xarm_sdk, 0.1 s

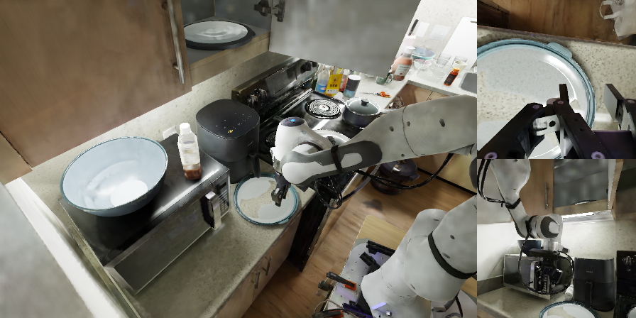R 440 -12 164, -7 7 -99, -5 100 8, 41. Camera 235 532 930, 43 -57 -70, -80 -60 0
arm.set_servo_cartesian([439.8, -11.9, 164.3, 175.5, -3.6, -176.9])
arm.set_gripper_position(398)

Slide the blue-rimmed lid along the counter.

arm.set_servo_cartesian([454.8, -29.2, 111.5, 178.5, -0.7, -178.5])
arm.set_gripper_position(98)
